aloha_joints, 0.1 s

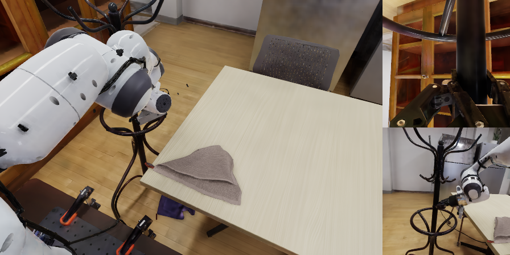R joints -3 77 26 -72 88 149 -149, 728 323 82, 40 81 -43, -89 45 1, 37. Camera 14 -338 799, 64 31 -71, 43 -90 0
[-0.058, 1.349, 0.454, -1.257, 1.542, 2.606, -2.604, 0.43]

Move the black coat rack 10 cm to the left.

[-0.057, 1.323, 0.469, -1.252, 1.546, 2.595, -2.593, 0.00]
